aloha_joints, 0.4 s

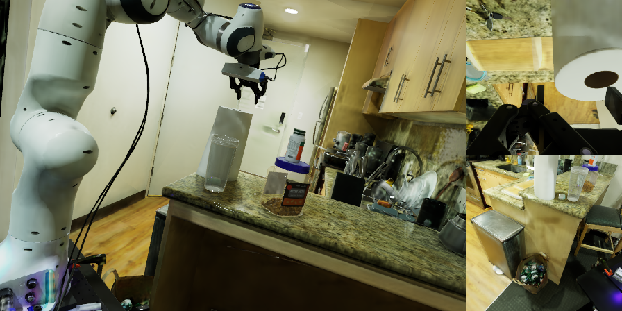R joints 2 4 9 -96 12 134 -20, 704 160 331, 53 26 -80, -42 91 2, 67. Camera -200 -668 344, 72 67 -19, 69 -69 22
[0.028, 0.072, 0.159, -1.674, 0.202, 2.345, -0.353, 0.75]

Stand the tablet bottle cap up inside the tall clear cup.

[-0.015, 0.039, 0.111, -1.662, 0.150, 2.210, -0.289, 0.75]
